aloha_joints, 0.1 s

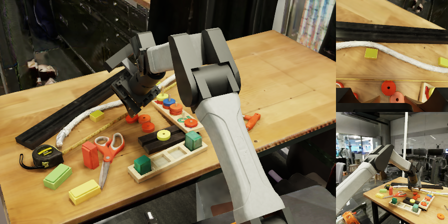R joints 3 146 116 -20 -12 -30, 607 51 50, 62 24 -75, 54 -82 18, 50. Camera -289 263 669, 78 -26 -57, -32 -95 0
[0.061, 2.543, 2.027, -0.354, -0.209, -0.516, 0.67]

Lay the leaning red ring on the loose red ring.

[0.067, 2.550, 2.038, -0.349, -0.219, -0.522, 0.66]
